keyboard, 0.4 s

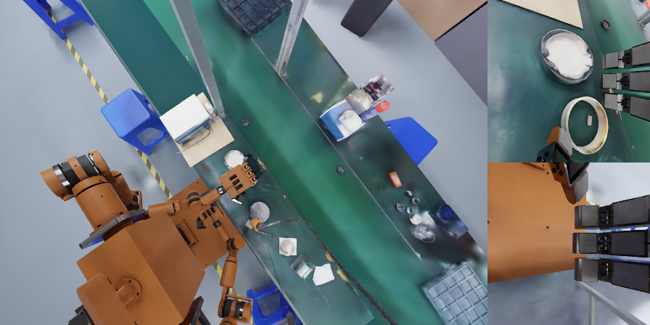R -276 1333 -164, -8 98 -16, -27 -18 -95, 14, tips -134 -60 124, -112 -76 118, -91 -103 116, -69 -128 104. L -13 1134 19, -20 98 8, 18 -4 98, 79, tips -131 51 136, -173 142 127, -146 168 126, -120 194 114. Camera 1168, -1 100 9, 100 1 0

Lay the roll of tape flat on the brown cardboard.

R> x1 L> d10 f4 s10 k1 l2 z11 thumb 0 -3 2 index -11 9 -4 middle -12 11 -4 ring -12 11 -4
